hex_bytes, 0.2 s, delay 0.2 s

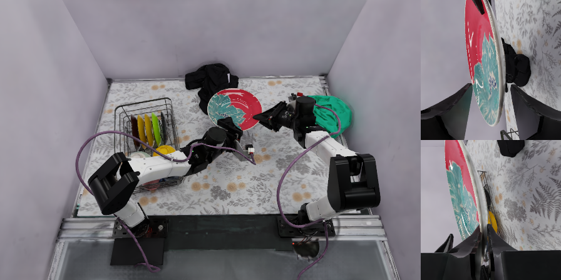R 160 776 560, -65 38 65, 37 92 -17, 6. L 50 762 513, 59 34 74, -11 93 -34, 50. Camera 960, -2 86 51, 100 3 0

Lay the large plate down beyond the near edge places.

8008008007FD7FA7F6FFF82681C6FA7EF7F77E0722
